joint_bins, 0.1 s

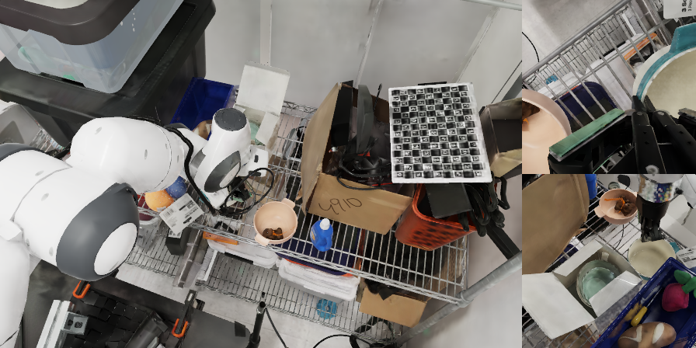R joints -9 47 0 -99 5 147 17, 658 -90 58, 2 5 -100, 49 87 6, 4. Camera 158 -366 1038, 51 20 -84, 37 -93 1

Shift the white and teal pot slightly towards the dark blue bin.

128 128 128 128 128 128 128 6
